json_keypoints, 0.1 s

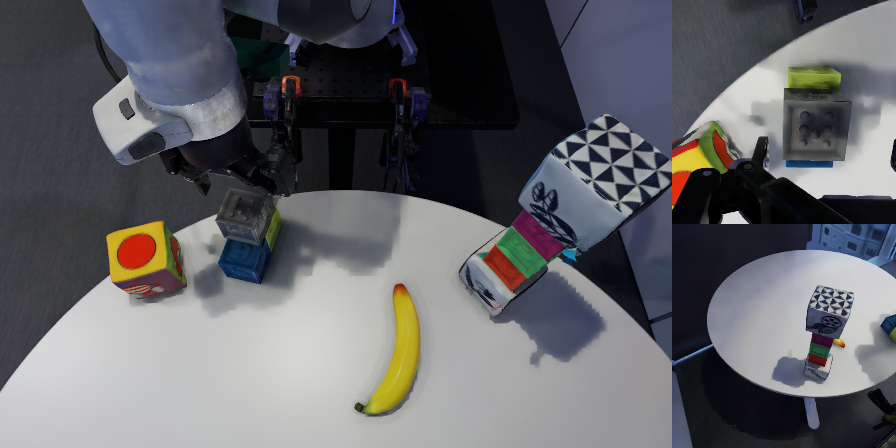R 395 -146 139, -1 2 -100, 21 98 2, 88. Camera 673 -19 615, -45 -1 -89, -2 100 0
{"arm": {"points": [396.8, -148.4, 259.3, 383.9, -199.2, 138.5, 406.7, -93.2, 140.2]}}

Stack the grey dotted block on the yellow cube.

{"arm": {"points": [394.8, -150.7, 249.7, 382.5, -203.4, 129.6, 406.7, -97.7, 129.8]}}
